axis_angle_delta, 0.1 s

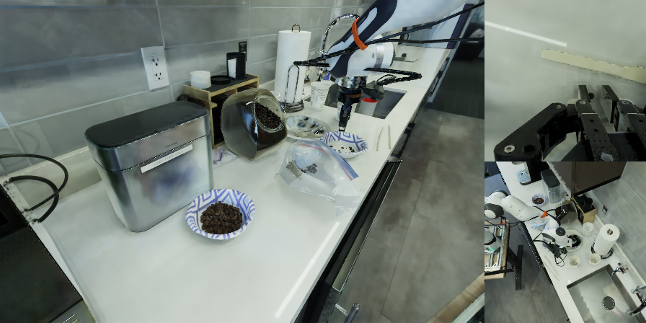R 628 -146 20, -3 -2 -100, -61 79 0, 20. Camera 78 559 412, 74 -38 -55, -45 -89 0

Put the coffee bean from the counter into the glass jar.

position: 0.4 0.1 -1.1; rotation: 0.57 -0.79 0.24 2.1; gripper: 2.1
